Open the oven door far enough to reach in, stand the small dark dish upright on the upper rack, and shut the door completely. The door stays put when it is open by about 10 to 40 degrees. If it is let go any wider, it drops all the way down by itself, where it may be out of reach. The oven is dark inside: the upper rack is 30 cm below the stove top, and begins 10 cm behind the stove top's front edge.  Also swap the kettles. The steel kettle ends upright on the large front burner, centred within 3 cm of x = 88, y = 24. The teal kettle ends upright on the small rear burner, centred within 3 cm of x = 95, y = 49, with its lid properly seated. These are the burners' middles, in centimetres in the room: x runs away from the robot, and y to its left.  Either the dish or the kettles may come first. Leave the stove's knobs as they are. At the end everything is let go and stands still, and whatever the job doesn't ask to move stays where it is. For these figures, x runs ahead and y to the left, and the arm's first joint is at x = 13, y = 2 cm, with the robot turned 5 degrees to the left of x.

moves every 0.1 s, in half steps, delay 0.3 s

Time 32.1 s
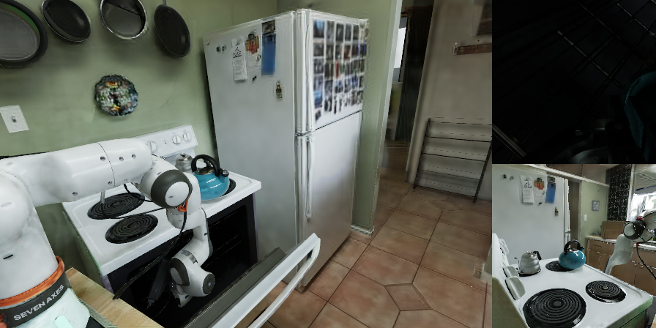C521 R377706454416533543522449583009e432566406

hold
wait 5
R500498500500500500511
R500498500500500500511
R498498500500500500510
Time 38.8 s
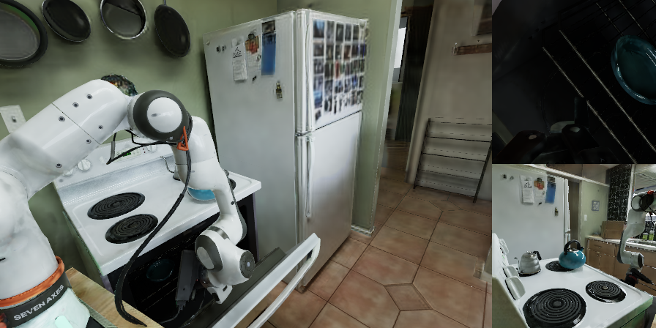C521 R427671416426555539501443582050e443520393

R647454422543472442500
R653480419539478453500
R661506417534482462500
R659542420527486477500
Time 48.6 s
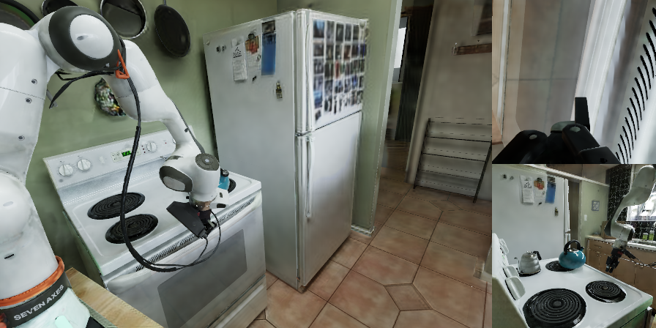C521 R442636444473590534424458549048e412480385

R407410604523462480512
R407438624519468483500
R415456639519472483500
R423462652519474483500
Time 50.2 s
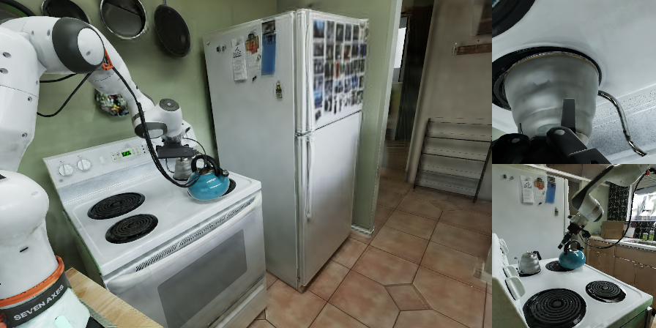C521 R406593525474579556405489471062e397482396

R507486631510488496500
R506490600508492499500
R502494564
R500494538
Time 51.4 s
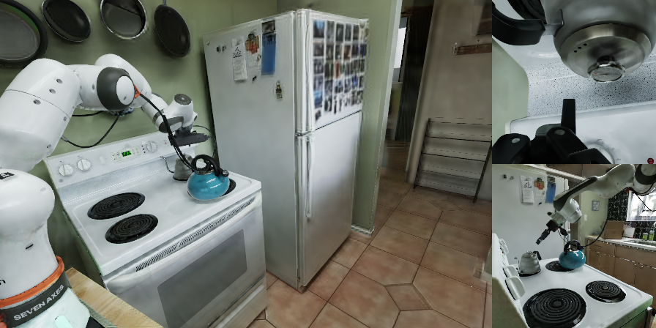C521 R408589560472574561409500457062e400503414

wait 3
R497508505
R496516511
R489536530
R481556548
R479564556
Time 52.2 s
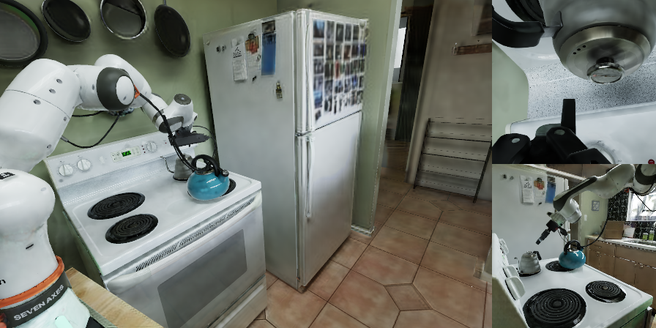C521 R408589560472575560409500458062e400503414

R479566560
R485556557
R490542552
R495530543
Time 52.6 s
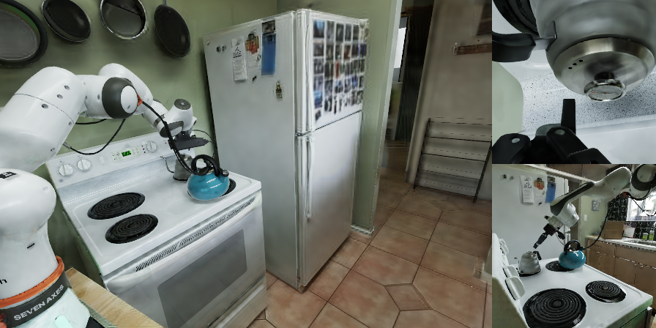C521 R405596564471575559409499458062e399511418

R496522537
R500512528
R501504520
R504498514
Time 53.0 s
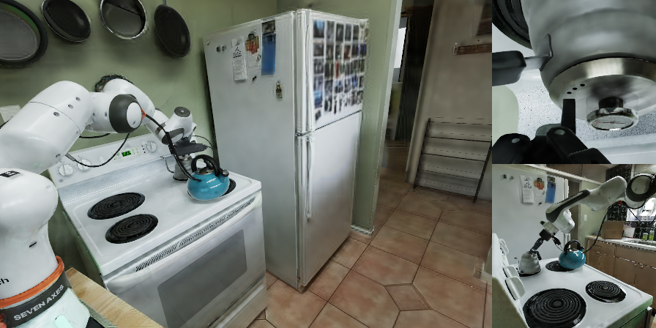C521 R402604570472575559409499458062e397521422

R504496510
R503496506
R503496506
hold
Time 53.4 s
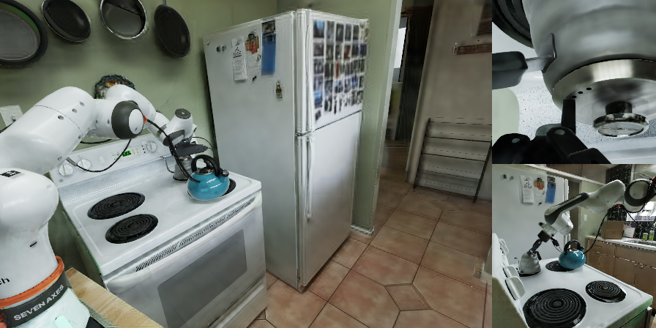C521 R402605572472575560409500458062e397525423

hold
hold
hold
hold
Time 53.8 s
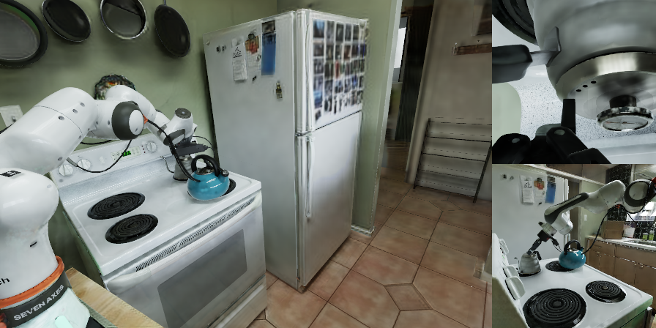C521 R402605572472575560409500458062e397525423

hold
hold
R500500498500500500460
R500500498500500500460
R500500498500500500460
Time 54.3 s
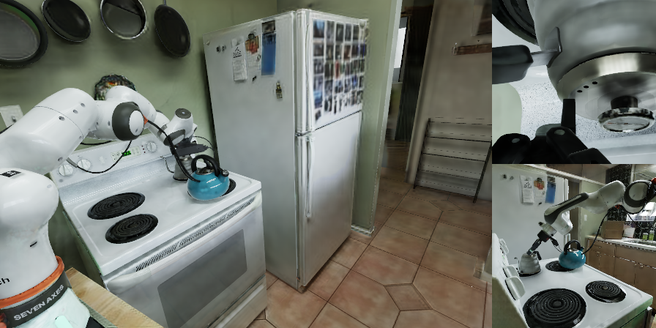C521 R402605573472574560409500458062e397526424

R500500498500500500460
R500502498500500500460
R501502496498500500466
R501502496498500500467
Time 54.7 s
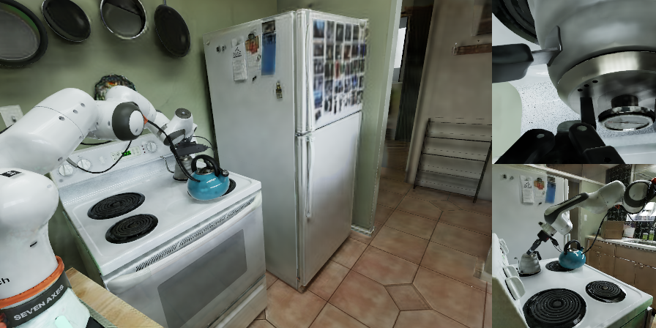C521 R402605573472574561409500458042e397526424

R501502496498500500467
R502502498
R501502496
R501502496
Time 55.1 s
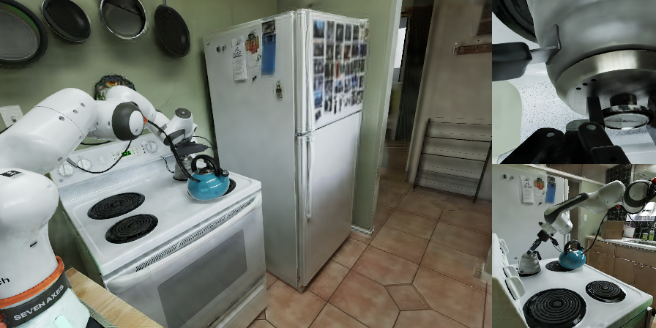C521 R402604573472574561409500458034e396526424

R500502498
R500502498
R500502498
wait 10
R497488494
R495474493
R484450474500502500490
R471428456500504500490
R447426421502512500490
R428428392504520499490
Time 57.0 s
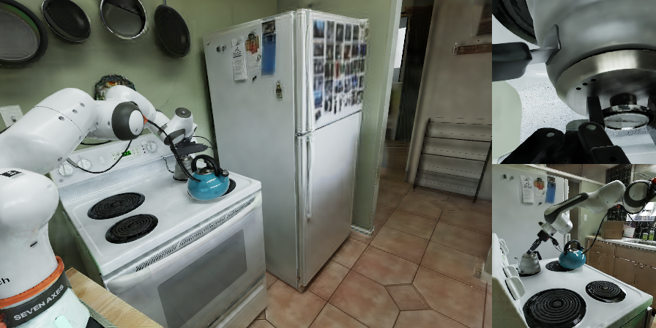C521 R402604572472575560409499458034e396524423

R404436359506524499490
R390446333504526497490
R389460313501526496490
R395470302499526494490
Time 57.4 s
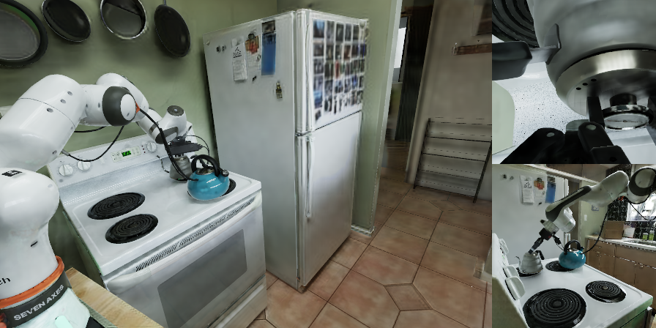C521 R398602567474576560408498462034e394515421

R420478329501520494490
R443478359503516491490
R473494407505508491490
R495512444507504491490
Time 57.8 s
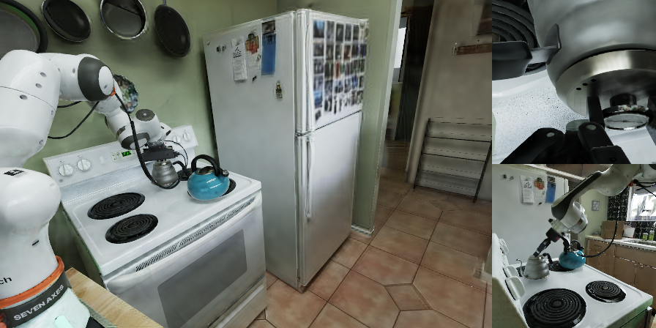C521 R379600544482575563403496478034e388495410

R508512476507500493490
R514510498507500495490
R512502512509498494490
R507498517509498494490
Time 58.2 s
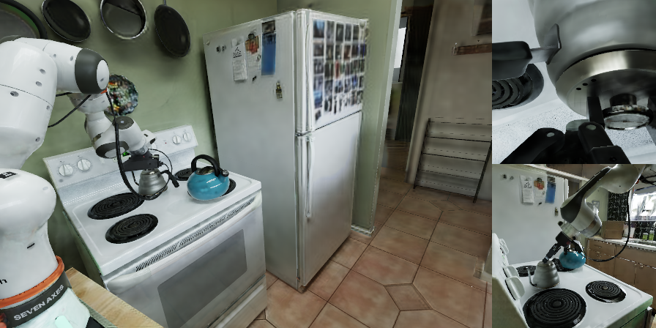C521 R371604529487577563401497483034e389490406

R505502515507498495490e520520513
R504508512507498495490e514520512
R504508510505500495490
R505508505503502495490
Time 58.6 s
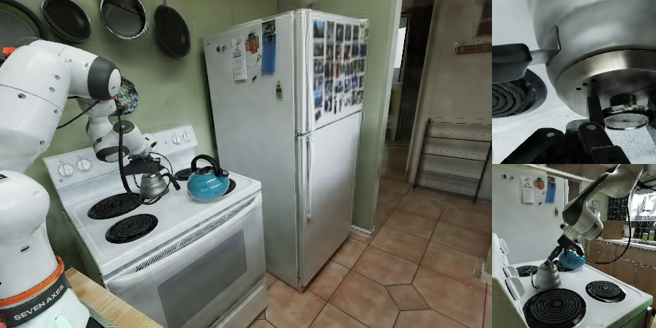C521 R373607527487576564401497483034e395493407

R507508503
R504508501e508514509
R506508501e508514509
R504508501
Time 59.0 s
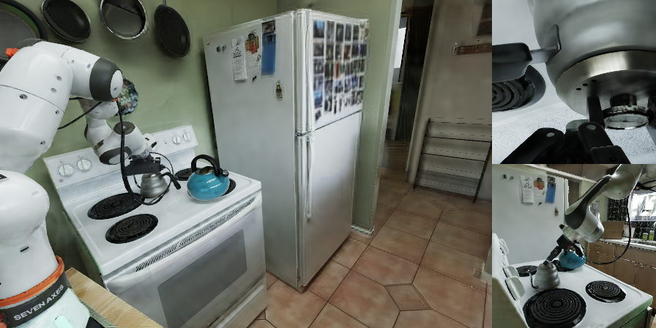C521 R372607528487575565402498482034e396493408

R505508503
R505508503
R505508503
R505508503
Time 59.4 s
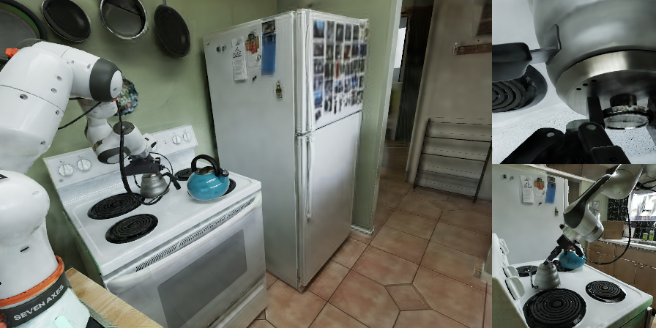C521 R372607528487575565402498483034e396493408

R505508503502500498523
R505508503502500498523
R505508503502500498523
R503508504502500498517
